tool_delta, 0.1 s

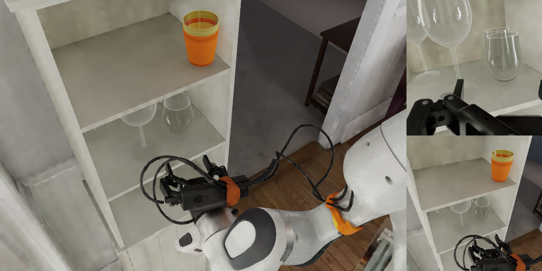R -41 650 507, -37 5 93, 92 16 36, 88. Camera 981, 0 74 67, 100 0 0

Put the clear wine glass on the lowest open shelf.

R488475491515503483500
